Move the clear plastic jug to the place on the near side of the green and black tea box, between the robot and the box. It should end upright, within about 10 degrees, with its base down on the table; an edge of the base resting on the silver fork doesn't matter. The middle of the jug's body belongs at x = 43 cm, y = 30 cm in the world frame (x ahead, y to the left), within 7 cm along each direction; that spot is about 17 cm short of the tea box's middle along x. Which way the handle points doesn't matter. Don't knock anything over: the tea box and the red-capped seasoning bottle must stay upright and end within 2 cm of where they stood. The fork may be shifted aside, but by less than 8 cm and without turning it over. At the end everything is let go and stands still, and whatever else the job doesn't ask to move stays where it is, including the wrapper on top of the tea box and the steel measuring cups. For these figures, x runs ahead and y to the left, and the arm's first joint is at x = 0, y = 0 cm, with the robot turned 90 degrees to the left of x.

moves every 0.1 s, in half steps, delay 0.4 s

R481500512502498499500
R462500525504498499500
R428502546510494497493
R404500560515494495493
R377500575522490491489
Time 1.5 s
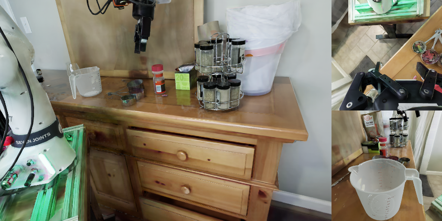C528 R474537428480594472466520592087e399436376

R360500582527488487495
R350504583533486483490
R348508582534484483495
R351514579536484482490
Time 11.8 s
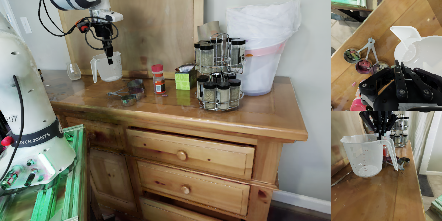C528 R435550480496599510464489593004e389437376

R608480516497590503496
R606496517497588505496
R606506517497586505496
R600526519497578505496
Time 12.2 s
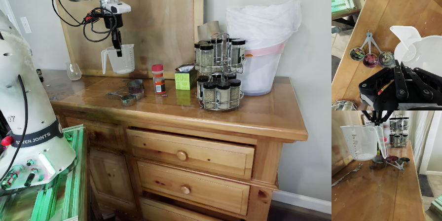C528 R449543481499599512501488599004e391437378

R599540521499570503496
R588560525501550502496
R576576528503534501496
R557580528503518501496
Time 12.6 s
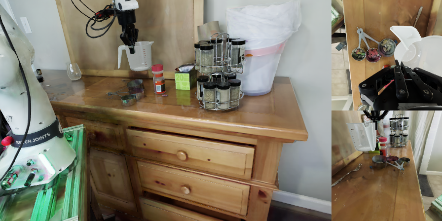C528 R464543480501599510543490590004e399437382

R543576528504510501496
R528566529504506499496
R520554525504504499496
R515544522503504497496
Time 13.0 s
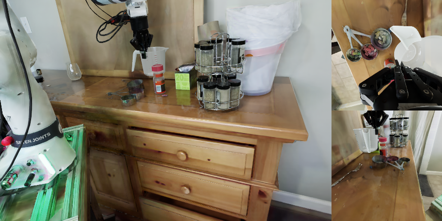C528 R475553480502600508560492580004e410438386

R515538520505504496496
R512530519505504496496
R510526518505504496496
R509520516503504497496
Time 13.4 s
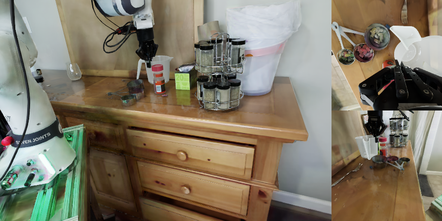C528 R477562481501600508561493579004e419440389

R507516515503504495496
R504514513
R504514513
R502514514
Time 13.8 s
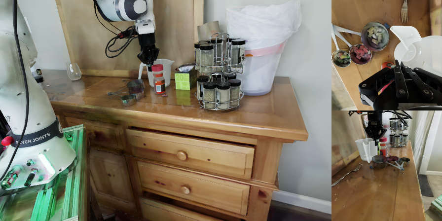C528 R478565482501600509561492579004e422441390

R502514512
R502514512
R501512510
R499512509
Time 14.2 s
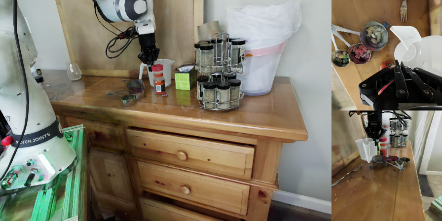C528 R479566482502600508561492579004e423441390

R499512509
R498512507
R498512507
R498512507
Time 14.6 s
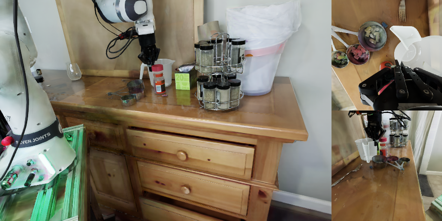C528 R479566482503600509562491578004e423441390

R498510507
R498510507
R498510507
R498510507
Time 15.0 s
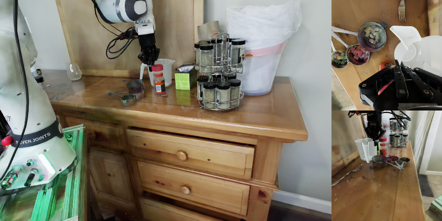C528 R479566482504600509562491578004e423441390

R498510507
R498510507503498501539
R498508507503498501539
R497490503503498501540
R499464498503498501540
R500422494502498499540
R499388490500498500540
R494368481498498501540
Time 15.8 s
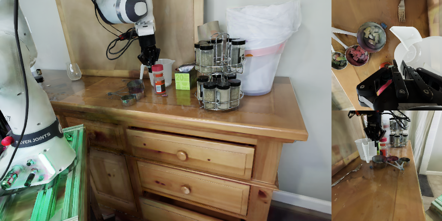C528 R479568483503600509562491578023e424441390

R490360474497498499539
R486392475498498501530
R484428476498498501522
R485460480497498503513
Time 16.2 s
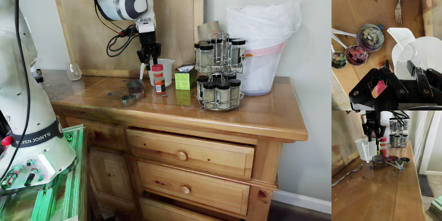C528 R480560484503599511562490577057e420440389

R486478481497498505505
R486484483497498505500
R486482483497498505500
R489482487
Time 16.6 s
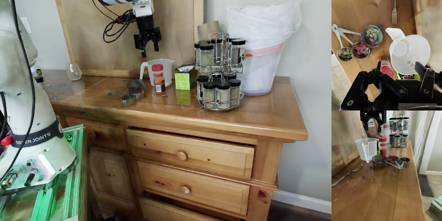C528 R480548483505599511562488577087e413438386

R491482492
R494486495
R496494499
hold
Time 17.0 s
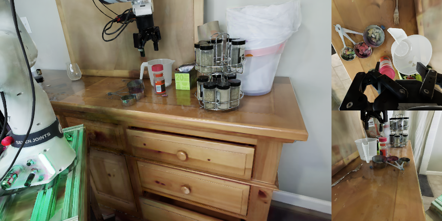C528 R479548482503599510562490578087e412438386

R500504500
R502506499
R502506499
R501506502
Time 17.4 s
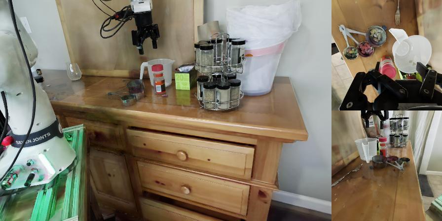C528 R478545481503599510562490578087e409438385

R499506503
R499504503
R501504502
R501502504
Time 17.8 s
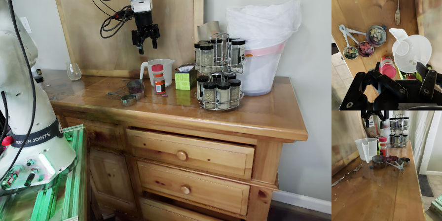C528 R478546481503600509562491578087e409438385

R501502504
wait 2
R503498503
R503498503
R503498503
R503498503
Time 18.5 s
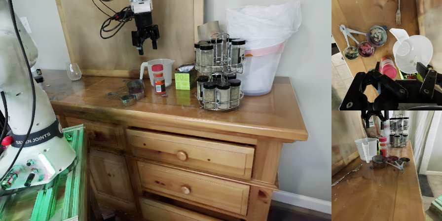C528 R478546481503600509562491578087e410438385

R503498503
R503498503
R503498503
R503498503
